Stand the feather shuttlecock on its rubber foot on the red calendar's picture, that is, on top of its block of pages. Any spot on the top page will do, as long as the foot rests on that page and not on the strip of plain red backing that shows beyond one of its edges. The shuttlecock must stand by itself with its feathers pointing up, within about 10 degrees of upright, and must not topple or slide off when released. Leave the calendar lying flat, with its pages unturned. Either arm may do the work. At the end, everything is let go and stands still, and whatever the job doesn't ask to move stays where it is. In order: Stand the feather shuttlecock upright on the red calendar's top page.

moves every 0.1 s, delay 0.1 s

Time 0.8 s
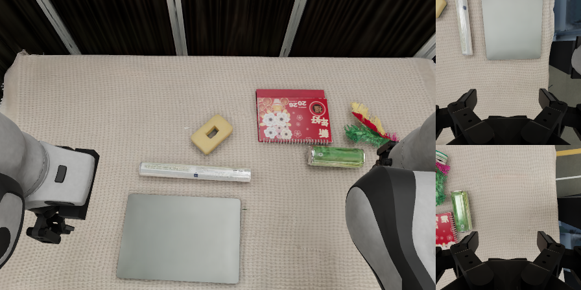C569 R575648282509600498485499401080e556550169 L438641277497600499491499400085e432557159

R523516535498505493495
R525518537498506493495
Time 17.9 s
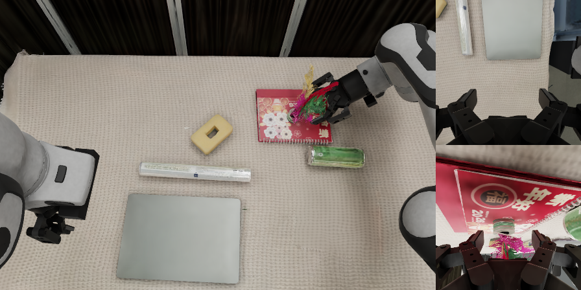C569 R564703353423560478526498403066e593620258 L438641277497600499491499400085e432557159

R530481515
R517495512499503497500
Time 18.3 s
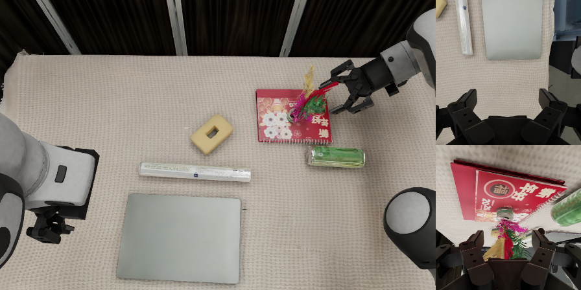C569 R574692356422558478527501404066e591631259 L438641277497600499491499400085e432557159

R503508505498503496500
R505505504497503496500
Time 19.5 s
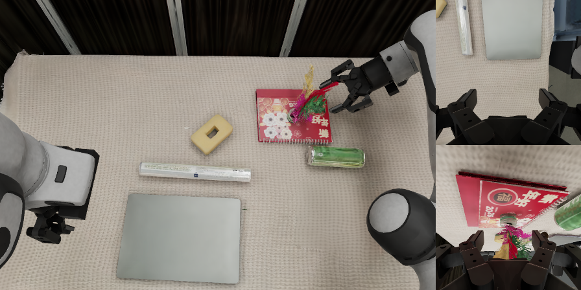C569 R575694358423561480524499403066e588637260 L438641277497600499491499400085e432557159

R498501498
R498501499
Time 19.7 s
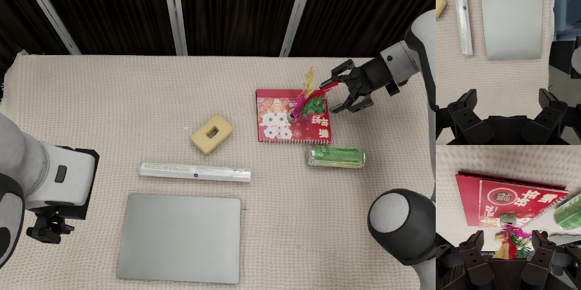C569 R575694358423561480524498403066e588636260 L438641277497600499491499400085e432557159

hold
hold
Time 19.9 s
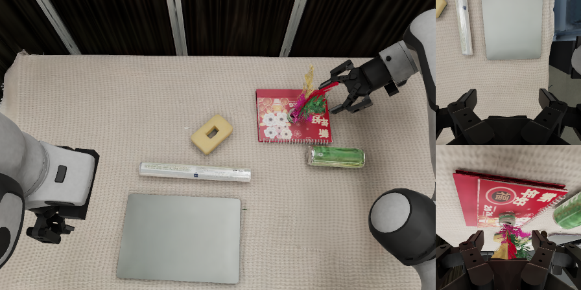C569 R575694357423561479525497403066e589636260 L438641277497600499491499400085e432557159

R502501501
R502501501
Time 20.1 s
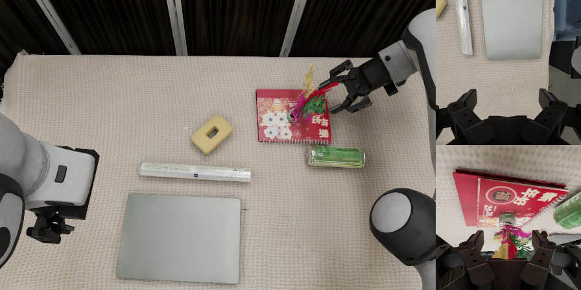C569 R574694357424561479525497403066e589635260 L438641277497600499491499400085e432557159

R502501500
hold
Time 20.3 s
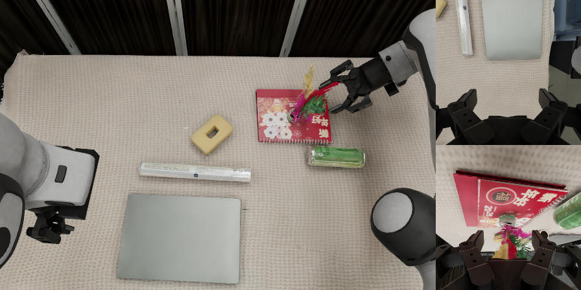C569 R575694357423561479524497403066e589635260 L438641277497600499491499400085e432557159

Re498504500
Re498504501
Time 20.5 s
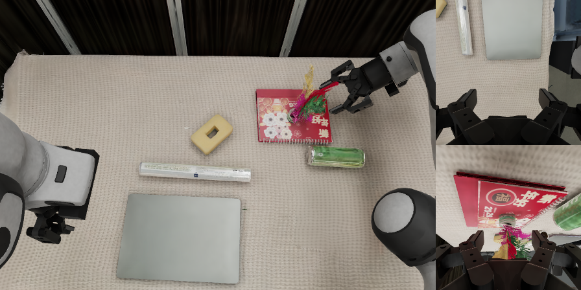C569 R575695357423560480524498403066e589635260 L438641277497600499491499400085e432557159

Re497505501
R497499498499497498500
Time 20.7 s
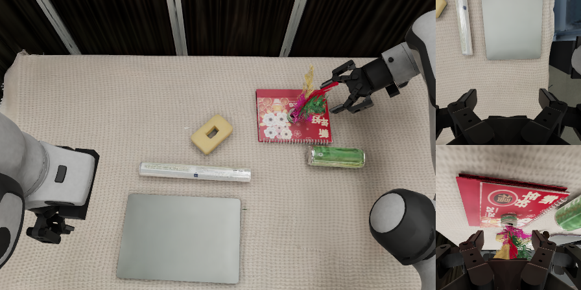C569 R576695358422560481522499403066e589634260 L438641277497600499491499400085e432557159

R494497498499497499500
R495496499e500506500
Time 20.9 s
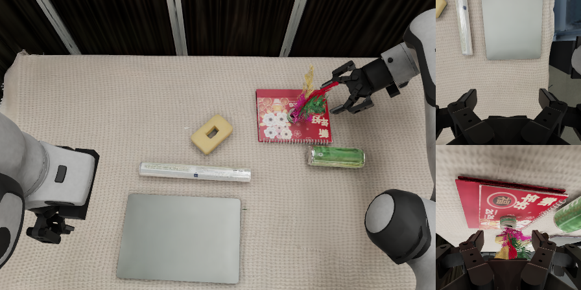C569 R576695357423561480524498403066e589634260 L438641277497600499491499400085e432557159

R498497501e502506499
hold
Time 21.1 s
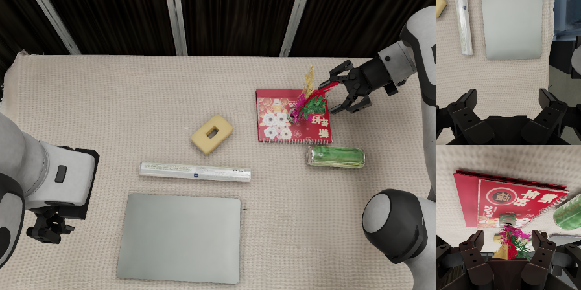C569 R574694357424561479525498403066e588634261 L438641277497600499491499400085e432557159

R503501500
R504502501
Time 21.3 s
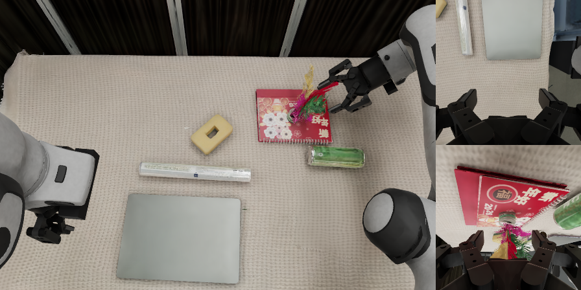C569 R574694357424562478527499404066e588634261 L438641277497600499491499400085e432557159

R503503500
R500503501
